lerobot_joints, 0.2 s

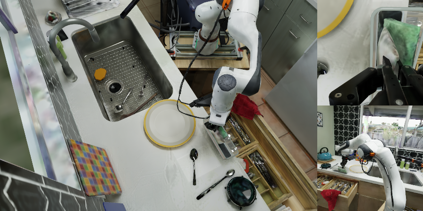R joints 19 27 -31 -91 23 123 -45, 712 -55 323, 16 8 -98, -42 91 1, 11. Camera 1115 -334 1382, -45 0 -89, -1 100 0
{"j1.pos": 19.2, "j2.pos": 26.6, "j3.pos": -30.7, "j4.pos": -91.3, "j5.pos": 23.1, "j6.pos": 122.6, "j7.pos": -44.7, "grip.pos": 13}

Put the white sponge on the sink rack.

{"j1.pos": 19.6, "j2.pos": 25.8, "j3.pos": -30.9, "j4.pos": -92.2, "j5.pos": 22.6, "j6.pos": 122.9, "j7.pos": -44.5, "grip.pos": 0}
